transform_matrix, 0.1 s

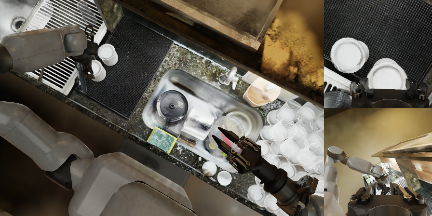R 279 -112 490, 20 98 -8, 88 -22 -42, 33. L 327 451 104, -1 0 -100, -87 -50 1, 78. Camera 181 10 1103, 14 8 -99, 48 -88 0
right matrix: 0.430 0.879 0.203 0.279 -0.013 -0.219 0.976 -0.112 0.903 -0.423 -0.082 0.490; gripper: 0.033
left matrix: 0.499 -0.867 -0.007 0.327 -0.867 -0.499 -0.002 0.451 -0.002 0.007 -1.000 0.104; gripper: 0.078

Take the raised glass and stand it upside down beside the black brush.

right matrix: 0.437 0.875 0.210 0.280 -0.008 -0.230 0.973 -0.113 0.899 -0.427 -0.093 0.486; gripper: 0.034
left matrix: 0.499 -0.867 -0.007 0.328 -0.867 -0.499 0.002 0.451 -0.005 0.005 -1.000 0.104; gripper: 0.038
